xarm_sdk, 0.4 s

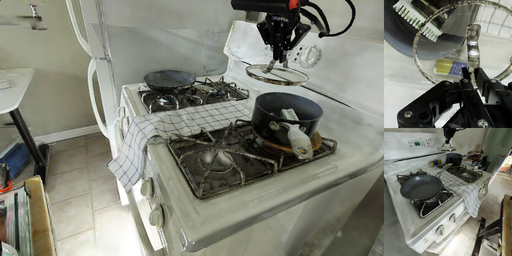R 746 -65 230, 33 0 -94, 1 100 0, 16. Camera 224 -375 348, 52 67 -53, 81 -59 4
arm.set_servo_cartesian([745.9, -65.1, 230.3, 179.8, 19.5, 179.2])
arm.set_gripper_position(152)

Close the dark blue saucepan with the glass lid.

arm.set_servo_cartesian([720.5, -117.0, 238.1, 179.8, 18.3, 178.9])
arm.set_gripper_position(0)
